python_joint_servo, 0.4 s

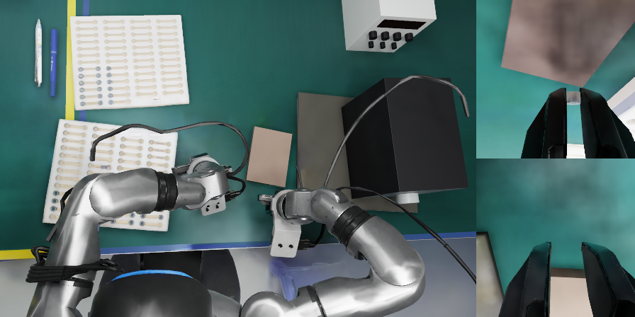R joints -88 -92 107 -23 -34 -37 40, 171 -223 57, -1 0 -100, 12 99 0, 18. L joints -99 5 -107 16 10 22 -63, 273 -65 29, 33 9 -94, -26 97 0, 8. Camera 143 -6 846, 17 -18 -97, -4 -98 17
right.servo_j([-1.531, -1.611, 1.862, -0.394, -0.596, -0.638, 0.690])
right.gripper.move(0.018)
left.servo_j([-1.723, 0.090, -1.867, 0.272, 0.177, 0.390, -1.094])
left.gripper.move(0.008)

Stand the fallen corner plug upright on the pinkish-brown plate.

right.gripper.move(0.020)
left.servo_j([-1.684, 0.073, -1.892, 0.312, 0.190, 0.382, -1.066])
left.gripper.move(0.000)
